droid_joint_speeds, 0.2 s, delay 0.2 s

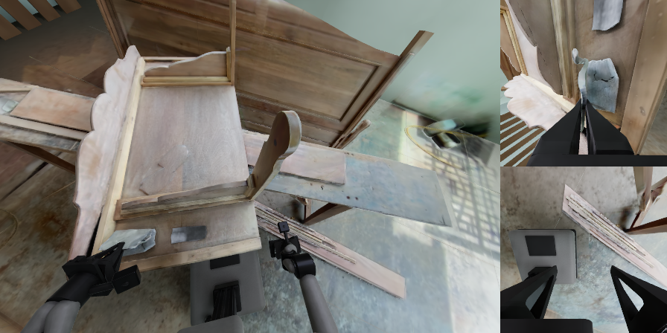R joints 56 36 17 -128 20 57 -3, 180 -300 -176, 18 -1 -98, 0 -100 1, 89. L joints -53 89 -112 -133 -17 31 18, 283 233 96, 65 -13 -75, -75 4 -66, 6. Torso joints 644. Base. Camera 282 -90 586, 37 -15 -91, -16 -98 10

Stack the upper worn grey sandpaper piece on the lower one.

[0.00, 0.00, 0.00, 0.00, 0.00, 0.00, 0.00, 0.01, 0.03, 0.00, 0.00, 0.00, 0.00, 0.02, 0.03, 1.00, 0.000, 0.000, 0.000, 0.00]
